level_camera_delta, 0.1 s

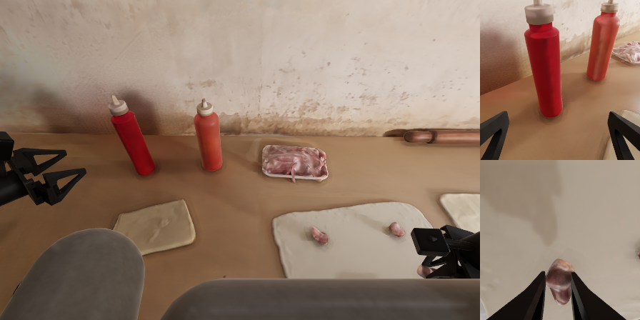R 384 499 172, -25 97 4, 16 0 99, 22. L -384 389 367, 60 21 77, 78 1 -62, 89. Base. Camera 573, 0 72 70, 100 0 0

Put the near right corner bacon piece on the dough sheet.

R502504485502498501495 L500500500500500500499 B500500500
